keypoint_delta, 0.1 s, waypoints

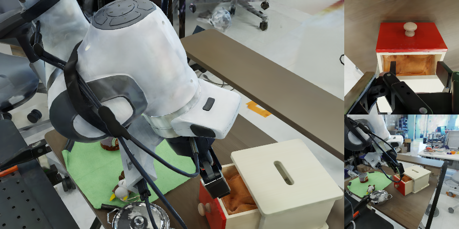R 75 483 410, 37 92 10, -25 0 97, 63. Camera 614, 0 64 77, 100 0 0

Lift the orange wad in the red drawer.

R508499499501501497498500505
